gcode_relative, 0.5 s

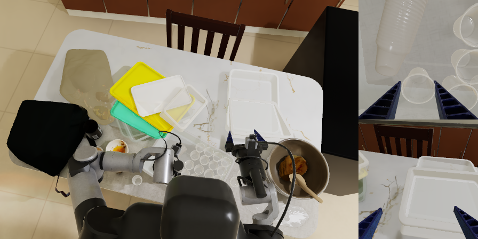R 441 -224 173, 95 14 -28, 16 -99 3, 103. L 260 73 36, 13 -4 -99, -34 -94 0, 49. Camera 38 22 1218, 38 2 -92, 10 -99 2

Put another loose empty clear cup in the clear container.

T2 G91 G1 X-10.6 Y32.9 Z56.8 A-0.4 B-0.4 C1.1 S50.0
